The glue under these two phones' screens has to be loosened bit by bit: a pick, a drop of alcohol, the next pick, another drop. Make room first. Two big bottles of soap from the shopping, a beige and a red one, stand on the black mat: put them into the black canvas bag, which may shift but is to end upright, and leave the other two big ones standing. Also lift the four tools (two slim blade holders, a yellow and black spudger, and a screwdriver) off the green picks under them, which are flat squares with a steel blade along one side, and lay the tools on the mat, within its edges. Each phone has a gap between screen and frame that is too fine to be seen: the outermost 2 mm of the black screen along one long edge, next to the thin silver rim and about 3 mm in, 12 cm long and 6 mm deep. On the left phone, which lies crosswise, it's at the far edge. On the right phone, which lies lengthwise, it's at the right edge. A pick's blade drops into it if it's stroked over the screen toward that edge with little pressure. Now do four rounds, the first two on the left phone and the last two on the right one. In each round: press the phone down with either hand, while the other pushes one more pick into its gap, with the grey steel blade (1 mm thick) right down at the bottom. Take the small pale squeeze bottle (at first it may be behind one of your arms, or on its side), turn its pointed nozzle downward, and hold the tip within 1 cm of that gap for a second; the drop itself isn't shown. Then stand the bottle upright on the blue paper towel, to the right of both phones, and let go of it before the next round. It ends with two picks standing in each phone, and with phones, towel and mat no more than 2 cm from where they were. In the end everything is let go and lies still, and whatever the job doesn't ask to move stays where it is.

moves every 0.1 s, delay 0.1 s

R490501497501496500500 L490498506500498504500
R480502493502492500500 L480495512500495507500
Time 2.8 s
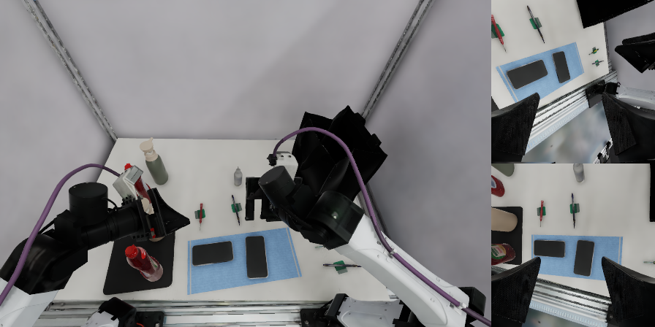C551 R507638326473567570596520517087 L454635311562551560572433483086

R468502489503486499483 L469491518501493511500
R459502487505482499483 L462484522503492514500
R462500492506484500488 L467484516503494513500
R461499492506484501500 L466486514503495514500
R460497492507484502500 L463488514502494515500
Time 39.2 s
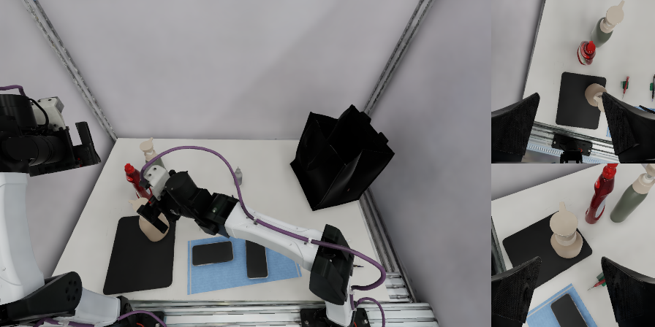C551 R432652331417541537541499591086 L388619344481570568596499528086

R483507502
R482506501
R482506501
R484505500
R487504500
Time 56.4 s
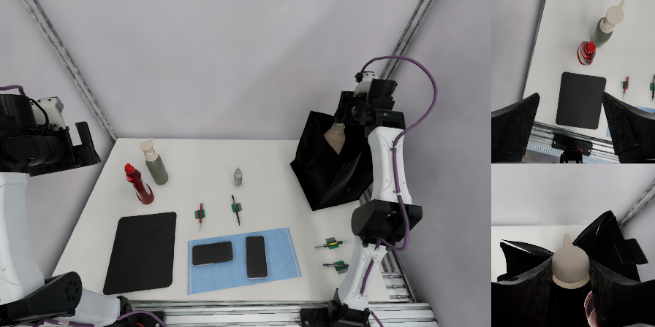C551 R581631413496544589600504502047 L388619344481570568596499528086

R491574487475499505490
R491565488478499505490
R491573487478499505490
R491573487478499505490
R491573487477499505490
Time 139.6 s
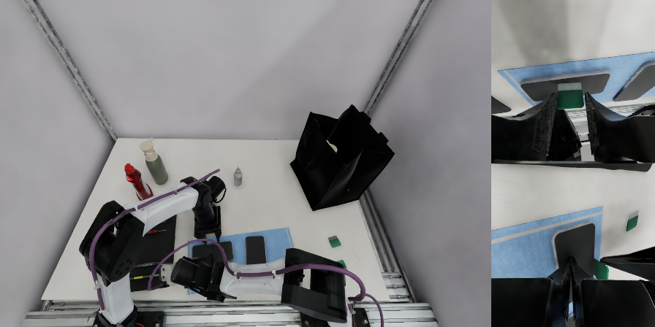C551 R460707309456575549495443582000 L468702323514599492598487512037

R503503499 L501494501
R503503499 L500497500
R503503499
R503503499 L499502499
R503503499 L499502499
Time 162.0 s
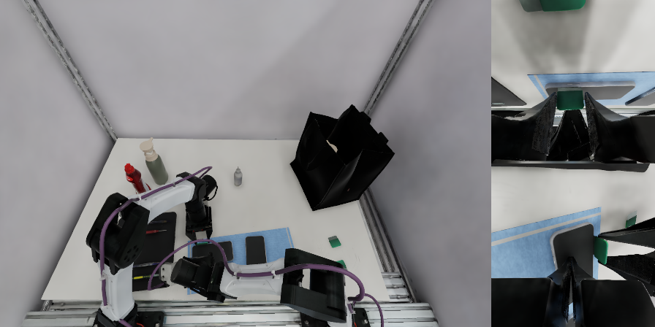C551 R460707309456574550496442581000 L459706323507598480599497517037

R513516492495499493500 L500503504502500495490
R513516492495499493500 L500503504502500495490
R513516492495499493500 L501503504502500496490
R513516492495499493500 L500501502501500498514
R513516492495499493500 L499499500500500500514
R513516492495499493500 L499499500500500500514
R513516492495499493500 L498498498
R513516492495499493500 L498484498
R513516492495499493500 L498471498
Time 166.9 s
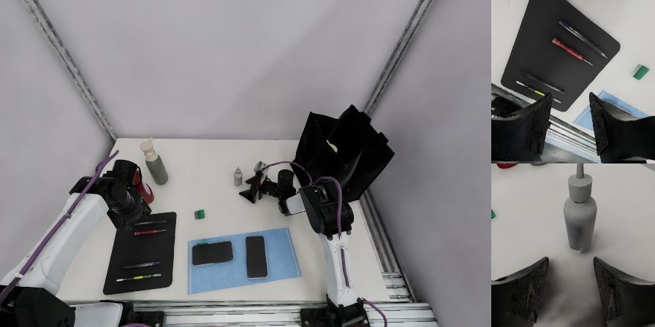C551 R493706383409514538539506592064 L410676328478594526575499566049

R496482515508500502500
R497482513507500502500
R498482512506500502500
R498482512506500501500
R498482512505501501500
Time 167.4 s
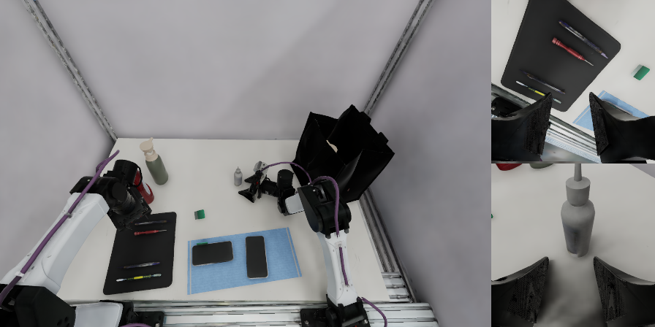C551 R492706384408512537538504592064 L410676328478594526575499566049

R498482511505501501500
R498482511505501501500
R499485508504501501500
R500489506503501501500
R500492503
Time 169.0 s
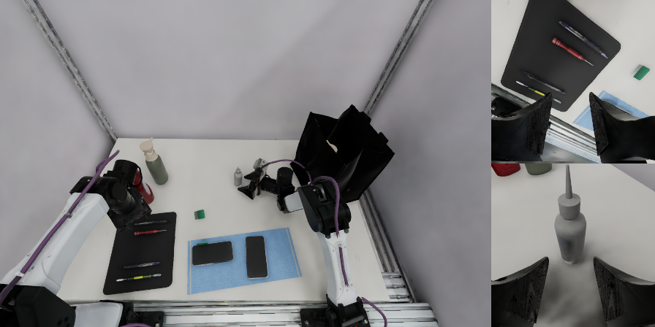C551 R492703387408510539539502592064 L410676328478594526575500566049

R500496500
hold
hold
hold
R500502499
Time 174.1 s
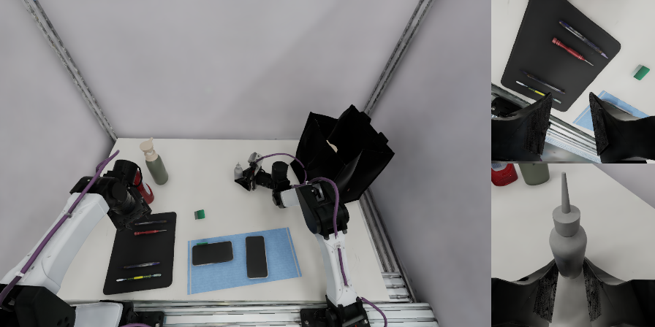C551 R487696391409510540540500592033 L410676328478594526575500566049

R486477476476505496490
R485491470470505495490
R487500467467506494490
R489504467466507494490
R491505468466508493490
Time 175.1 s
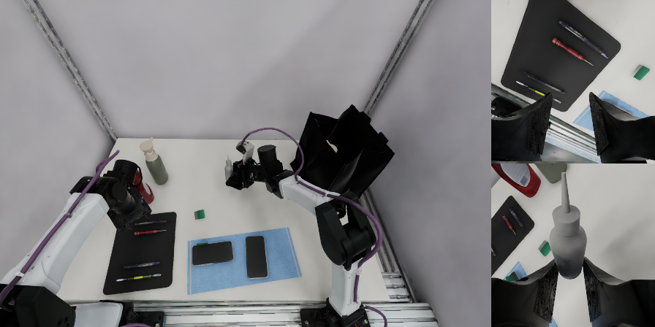C551 R480679372418543537554540574033 L410676328478594526575500566049

R490497468469508494490
R490497467468508494490
R490497467468508494490
R490496466468508494490
R490498465468508493490
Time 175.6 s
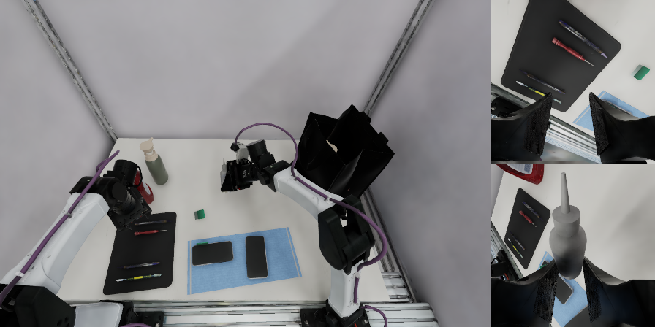C551 R477676362424560527563556553033 L410676328478594526575500566049

R491503464467508492490
R491507463466508492490
R491512464465508491490
R491517464464508491490
R490519463464508490490
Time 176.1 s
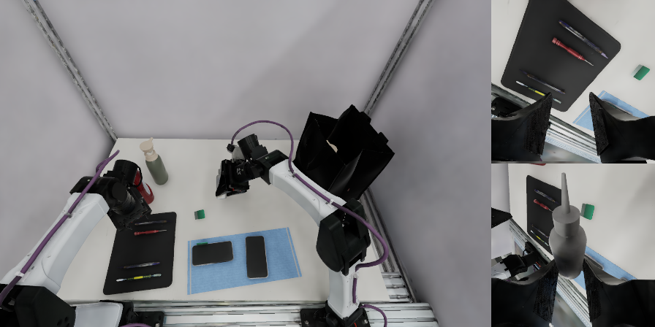C551 R474669351430571514571564530033 L410676328478594526575500566049

R490517462464508490490
R489513461464508491490
R489511461464507492490
R489511461463507492490
R488511460462507492490
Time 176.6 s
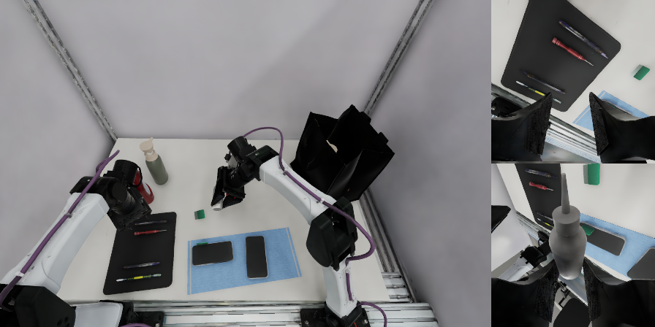C551 R472669340439579496579562503033 L410676328478594526575500566049

R488510460462507492490
R488509459462507491490
R488508460462506491490
R488507461462506491490
R488508462462507491490
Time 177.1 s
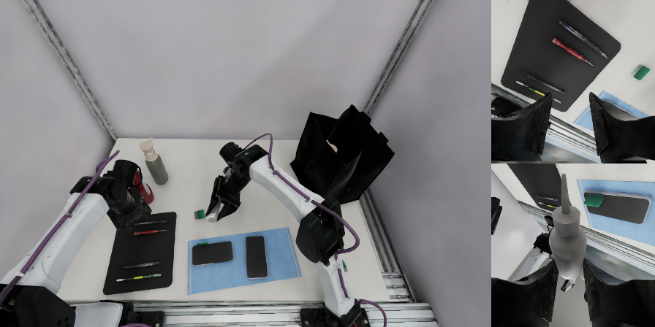C551 R469669329444579475583551479033 L410676328478594526575500566049

R488508462461507491490
R487509463462507490490
R486509465462507490490
R486513467462507490490
R486516468461507490490
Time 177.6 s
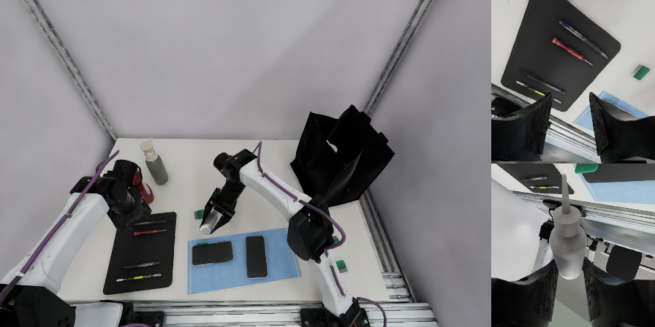C551 R466670319449573454585534459033 L410676328478594526575500566049

R487521471463507490490
R488525473466506490490
R491525476470505491490
R493524481475504492490
R495522485479503494490
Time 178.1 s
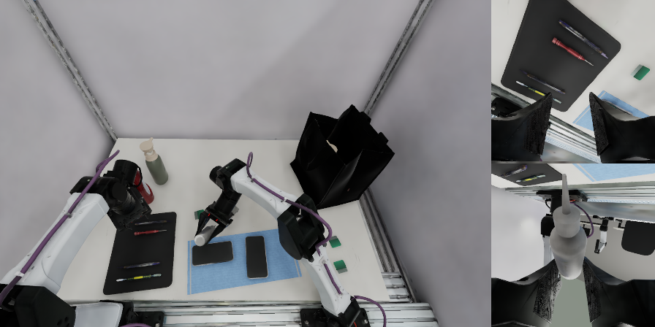C551 R463674312451563439584515448033 L410676328478594526575500566049

R495522489482503495490
R495523490484503495490
R495523490485502495490
R496523490485502495490
R496523490485502495490
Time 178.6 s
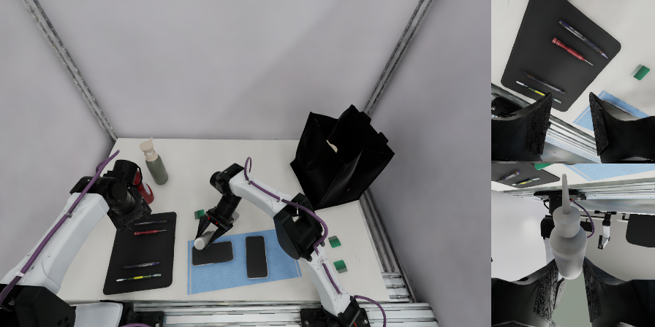C551 R463678311451560436584510446033 L410676328478594526575500566049

R496521490486502495490
R496518490486502496490
R496515490487501496490
R497514490487501496490
R497513490487501496490
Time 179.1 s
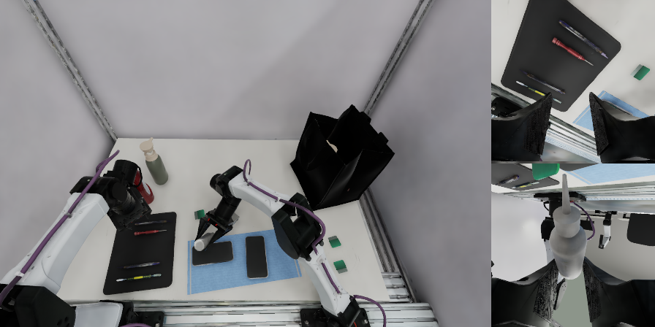C551 R463680310451559435583509446033 L410676328478594526575500566049

R497513491487501496490
R498512491488501496490
R500507493491501496490
R501500496495501497490
R502496498
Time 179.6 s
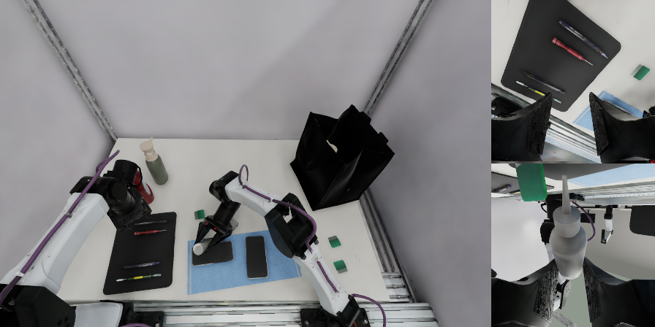C551 R461684308453554430583501445033 L410676328478594526575500566049

R501497499
R501497500
R501498501
R501498501
R501498501
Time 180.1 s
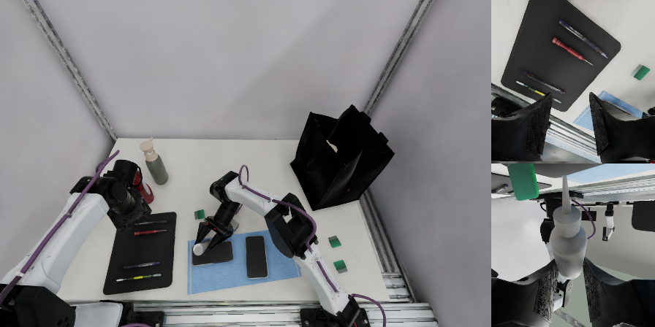C551 R462684308453553429583499444033 L410676328478594526575500566049

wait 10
R500503501
R500506501
R499509501
R499509501
R499511502
R499513502
R498514502
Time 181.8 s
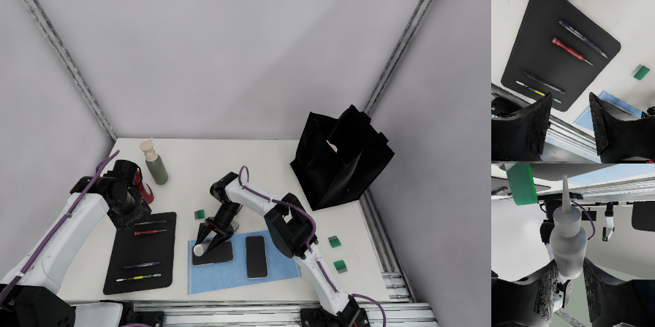C551 R462685307453553429583498444033 L410676328478594526575500566049

R498514502
R498512502
R499512501
R499511501
R499510501
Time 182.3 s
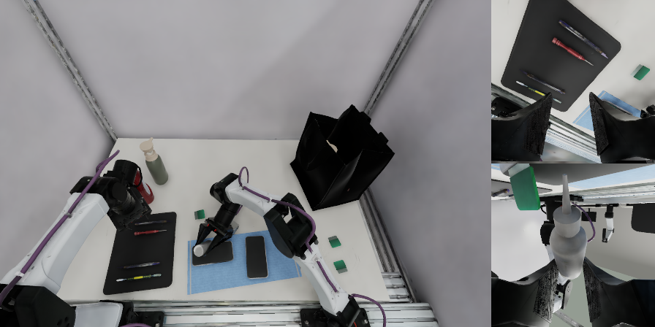C551 R462686307453553430583499444033 L410676328478594526575500566049

R499509501
R499509501
R499509501
R499508501
R500507500
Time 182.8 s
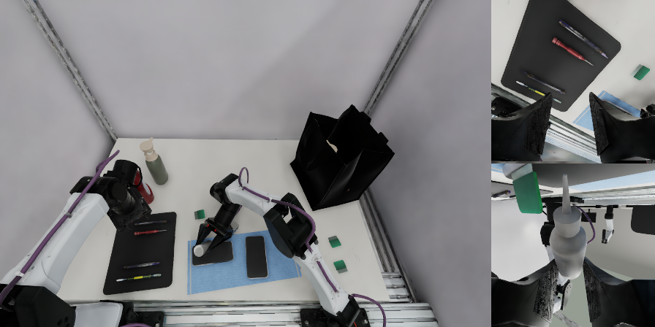C551 R462687308452554430583501444033 L410676328478594526575500566049

R500506500
R500506500
R500505499
R500504499
hold
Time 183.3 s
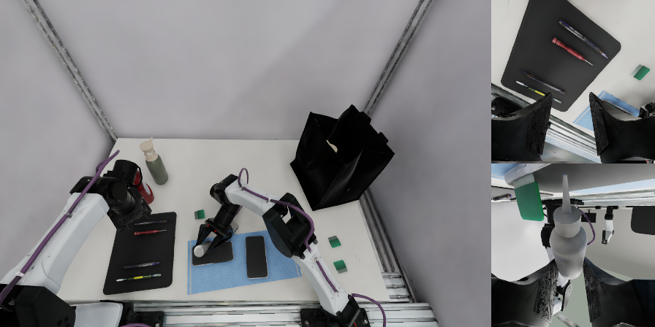C551 R462688308453554430583500444033 L410676328478594526575500566049

hold
hold
hold
hold
hold
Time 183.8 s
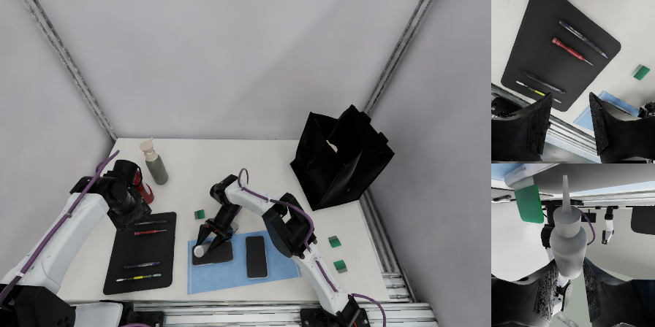C551 R462689308453554430583500444033 L410676328478594526575500566049

hold
hold
hold
hold
hold
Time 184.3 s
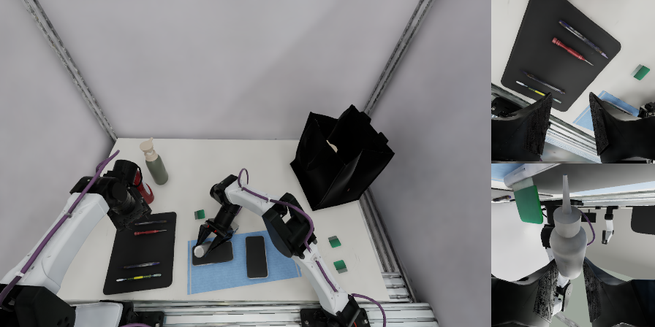C551 R462689308453554430583500444033 L410676328478594526575500566049

hold
hold
R500485500
R500472500
R504454501504499502490
R507437503509498504490
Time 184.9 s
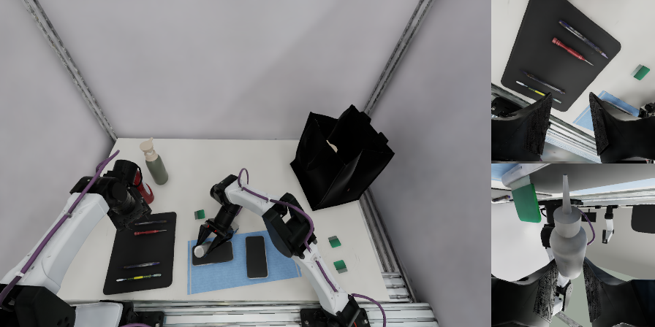C551 R462688308453553429583498444033 L410676328478594526575500566049

R514436504517496507490
R521437505523494510490
R526447506528493511490
R528459508529493511490
R529473511530493510490
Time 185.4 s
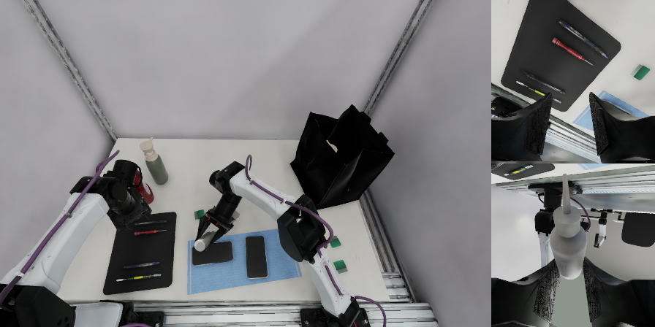C551 R465671308453562437585515450033 L410676328478594526575500566049

R529483513530493510490
R527490515532492511490
R525493516533492512490
R524495518534492513490
R523495520535491514490
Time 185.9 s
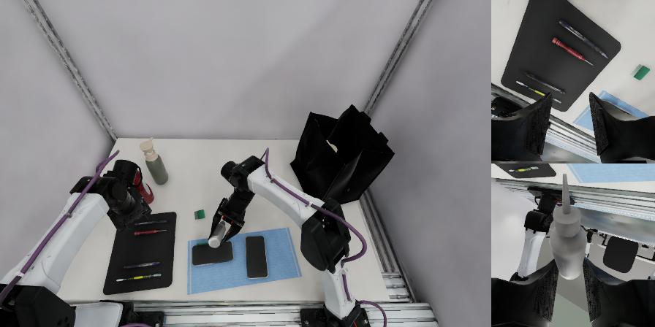C551 R475668310451572452586534463033 L410676328478594526575500566049

R521497521536491514490
R521499522536491514490
R520500523537491513490
R519500524537491513490
R519500526538491514490
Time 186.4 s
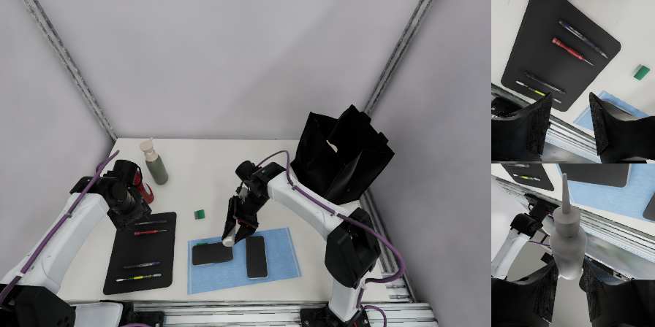C551 R484671313445578470583553484033 L410676328478594526575500566049

R519500526538491514490
R518500527538491513490
R517498528539491513490
R516498528540491513490
R517498528540491513490
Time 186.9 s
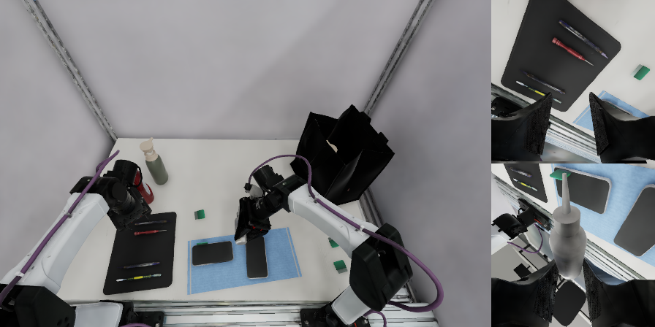C551 R493675316437576488576564510033 L410676328478594526575500566049

R517497529540491513490
R516496530540491513490
R515496530541491513490
R514495528541490513490
R514493527541490514490
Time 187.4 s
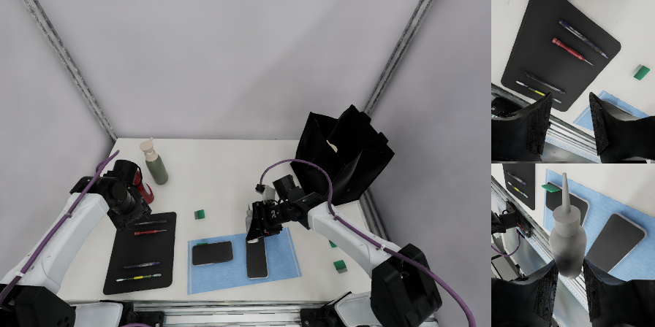C551 R501681320429570506567565536033 L410676328478594526575500566049

R513491527541489514490
R513491527541489514490
R513490526542489513490
R513490525543489513490
R514489524543489512490
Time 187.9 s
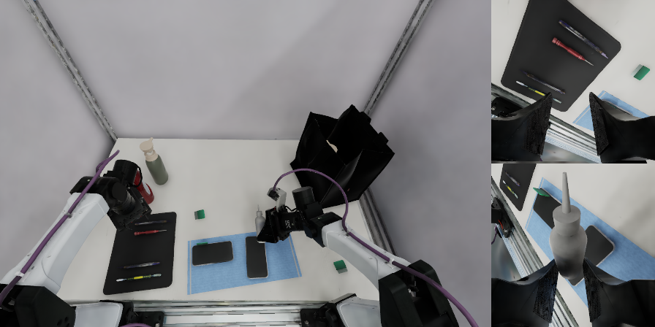C551 R509688323420557520556558559033 L410676328478594526575500566049

R513489524544489512490
R513489524544488511490
R513490523543489510490
R512491523541489509490
R512494520538490507490
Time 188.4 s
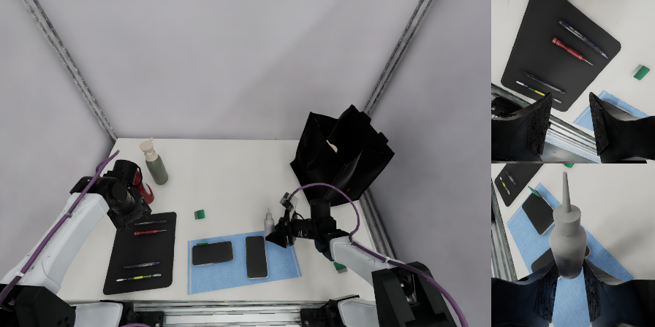C551 R516693327412538529544542579033 L410676328478594526575500566049

R511495519537490506490
R511496517536490505490
R511497515534491505490
R511499512532492504490
R510500510531493503490
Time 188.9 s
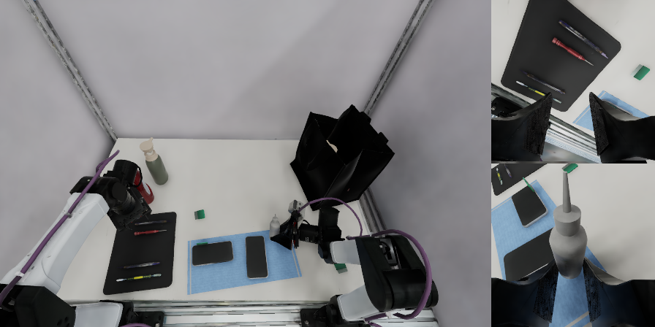C551 R521699329408524530536525590033 L410676328478594526575500566049

R507494510527494502490
R505494510524495501490
R504493510521496501490
R504498508518497500490
R504499507514498500490
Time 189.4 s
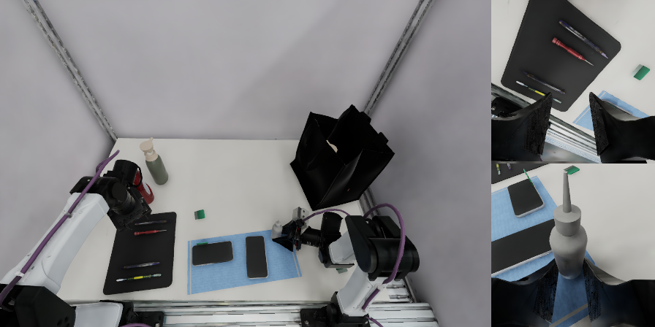C551 R522703330406516528531512594033 L410676328478594526575500566049

R503497508513498500490
R503498508512499500490
R504501507511500500490
R504503507509500499490
R505504507507502499490
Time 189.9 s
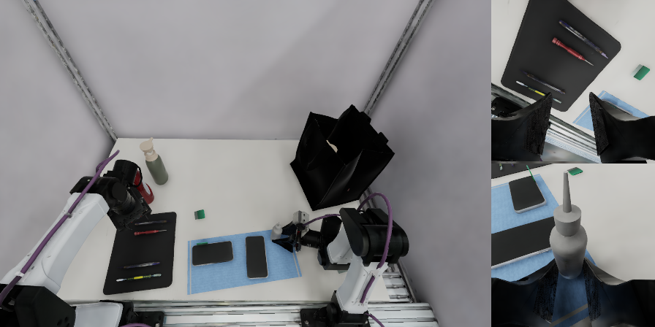C551 R522704330404512526527506596033 L410676328478594526575500566049

R505504507504503498490
R505504507503503498490
R505504507502504498490
R505504507502504498490
R505504508502504498490
R505504507502504498490
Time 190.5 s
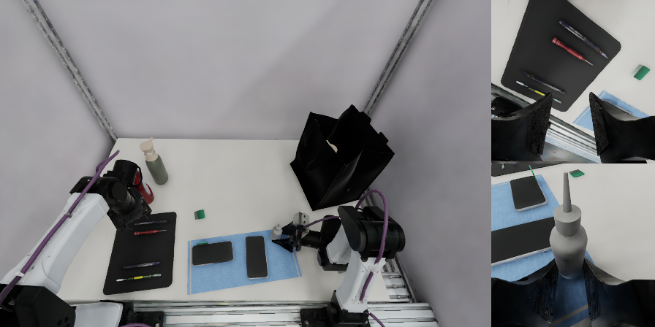C551 R522704329404511525526503597033 L410676328478594526575500566049

R505504507502504498490
R505503506501503498490
R504503506501503498490
R504503506500503499490
R504503506499504499490
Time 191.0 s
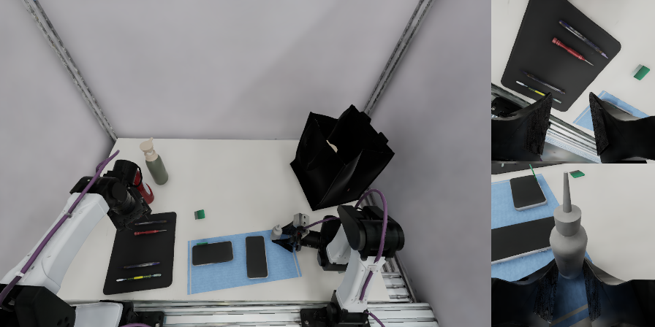C551 R522704330404511525525500597033 L410676328478594526575500566049

R504503506499504499490
R501501502498502499528 L506502498501504497500
R498499499498500500528 L511504496502508495500
R498499499498500500526 L519507494504513491460
R496495497 L525508494506517488460
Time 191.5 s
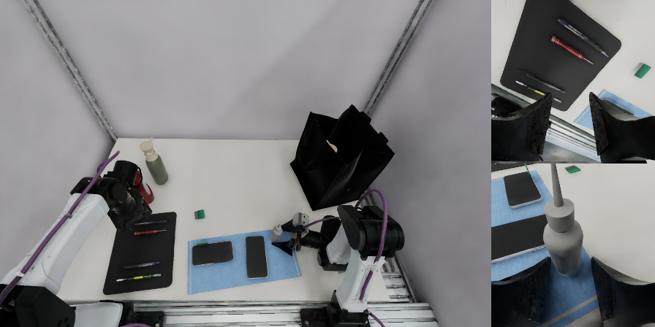C551 R523706331405513528528502596059 L411677327480595526577499564045

R508488495502499503500 L531507496508521484460
R520482492502501504500 L535508498509524483488
R533479491498506507500 L537510498509526481495
R538476490495507510500 L539510499509527481500
R522480488496501509500 L531505502508521485500
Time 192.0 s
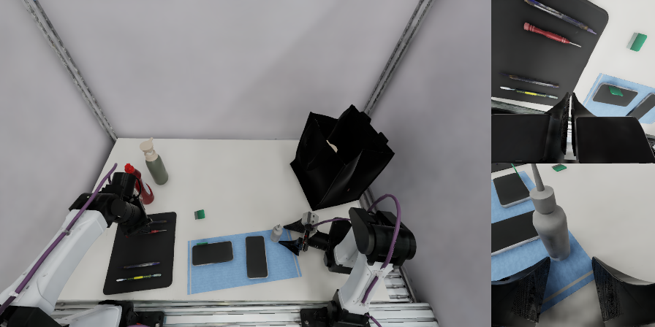C551 R532704332408512538539505592060 L420682323501595532587483547000

R519482486492501512500 L532505502509521485500
R518481486489502513500 L533505501510522483500
R523480487487506516500 L537509497510525481500
R526479489485509517500 L540508497511526480500
R521480489484508517500 L541507498512527479500
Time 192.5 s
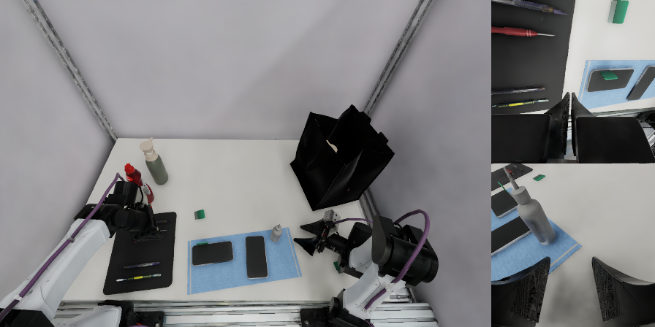C551 R546701332416509553554520582060 L429687321524591534591466526000

R517480489483507518500 L541506497512527479500
R515479492483507517500 L542505496513528478500
R514480494483508517500 L543505495513529478500
R513482497482509517500 L543507494512529477500
R515483501482510516500 L543507493512529477500
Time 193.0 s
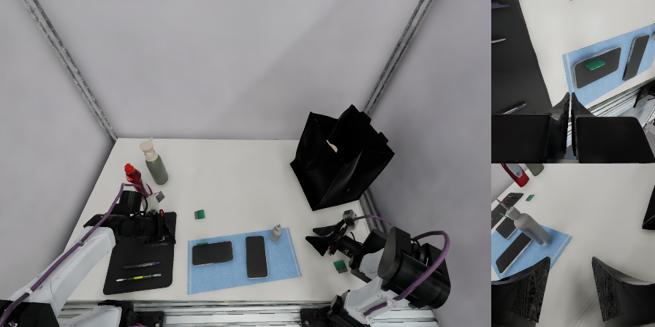C551 R556698331426510566563547563060 L439692318550581531585447499000

R516483504482511516500 L541506492512528478500
R517483505482512515500 L539504491512527478500
R515483505482513515500 L535501492511524480500
R514483504483514515500 L531500492510521481500
R509484504489509511500 L524497494509516485500
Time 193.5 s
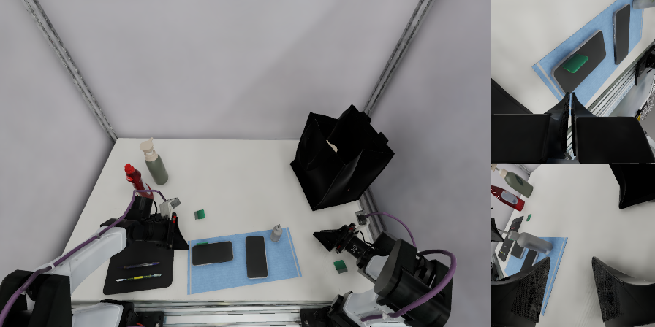C551 R562696331438518576563569535060 L450697316571567521570434474000

R509485504489510511500 L518495495507512488500
R509485504489510511500 L513493497506508491500
R508484505492508509500 L511494496504507493500
R509482505493509509500 L510495495503506494500
R508483505492509509500 L510496494502506494500
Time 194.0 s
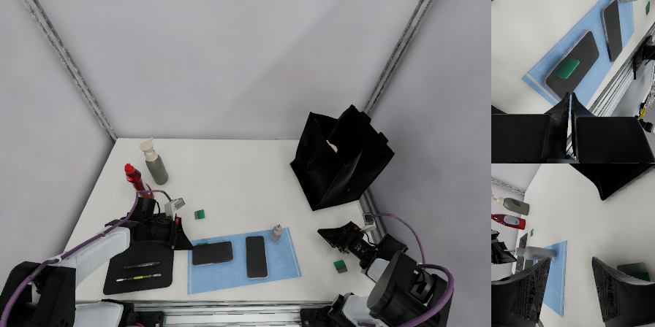C551 R566695331448526581558580511060 L453697316577561519564431465000

R508483505493509508500 L508496494501505495500
R509482505492511509500 L505498496501503496500
R509482505491513510500 L503498498
R507483505494510509500
R505483505498506506500
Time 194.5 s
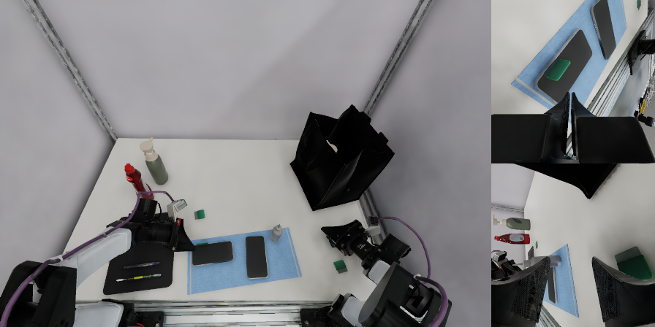C551 R569694331458535584551586489060 L455696315580557517559429461000

R503484506501502503500
R502484506503499501500
R502482507505498500500
R502481507507497499500
R501483506507497499500
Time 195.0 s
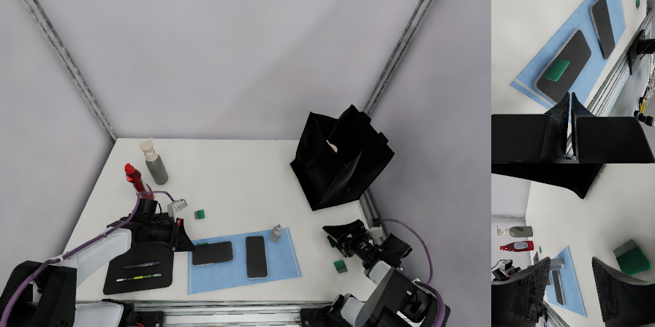C551 R570694331462538584546587481060 L455696315581557517558429461000

R498488503505497500500
R498492502504498500500
R498495502503498500500
R499497501
hold
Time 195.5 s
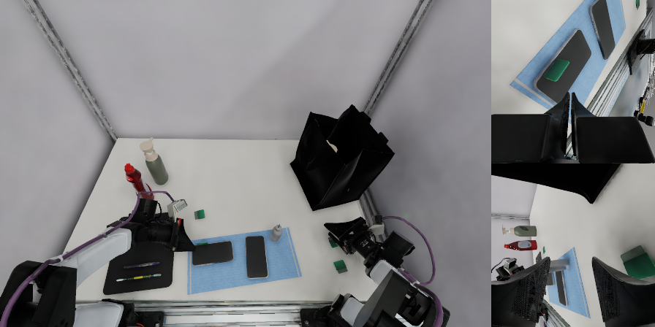C551 R570691332460535585546588486060 L455696315581557517558429461000

hold
hold
R503500500495506503500
R506500499490511506500
R509500499485517510500
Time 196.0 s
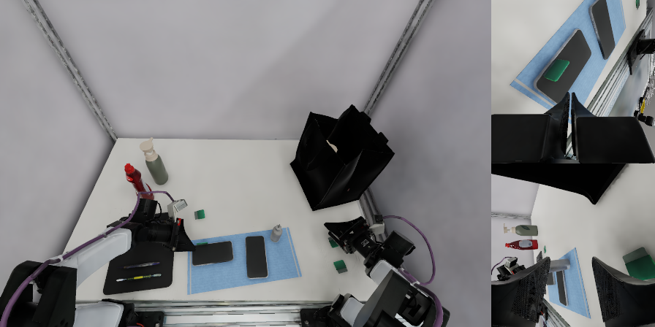C551 R570690332460534585545588487060 L455696315581557516558429461000

R511502498481520512500
R511505496478522515500
R510508495476523516500
R509510493475524517500
R507510493475524517500
